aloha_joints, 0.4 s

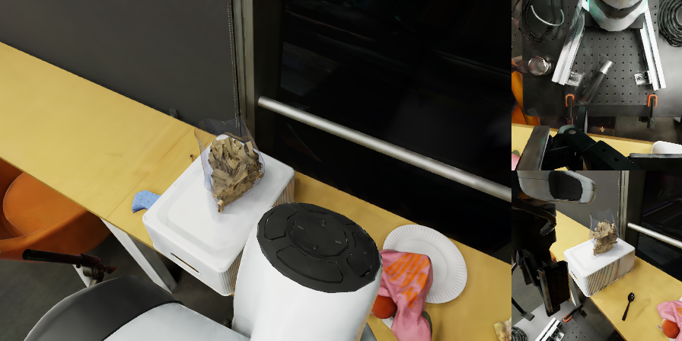R joints 1 -49 -1 -146 -1 83 -2, 230 -4 414, -25 0 -97, -4 100 1, 88. Camera 231 -3 918, 53 24 -81, 41 -91 -1
[0.013, -0.853, -0.012, -2.542, -0.018, 1.455, -0.031, 1.00]

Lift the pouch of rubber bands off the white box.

[0.071, -0.748, 0.006, -2.480, 0.010, 1.514, -0.065, 0.80]
